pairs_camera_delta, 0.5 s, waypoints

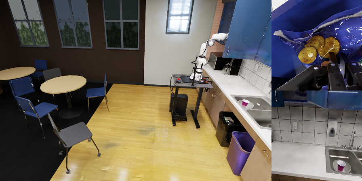R 1849 -710 2363, 67 72 16, 53 -62 58, 10. Camera 1165, 0 -89 -45

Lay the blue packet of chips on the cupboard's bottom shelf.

position x=+57 y=+38 z=+4 rotation rx=-1.2 ry=-0.9 rz=+0.1 grip=-10
